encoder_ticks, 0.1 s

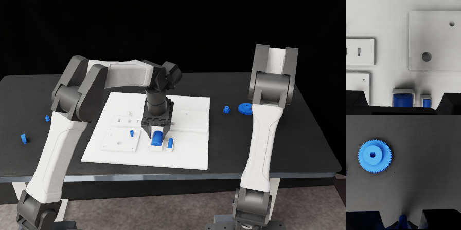R joints -18 114 83 -37 0 0, 399 -376 36, 36 -11 -93, -31 -95 -1, 13. L joints -40 126 103 -51 -10 -29, 353 -36 38, 32 -4 -95, -17 -99 -2, 39. Camera -542 -43 776, 81 -4 -59, -5 -100 0
1846,3346,2993,1626,2042,2051,13,1589,3483,3218,1469,1932,1717,39

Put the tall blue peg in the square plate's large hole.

1846,3346,2993,1626,2042,2051,0,1590,3482,3214,1483,1920,1711,44
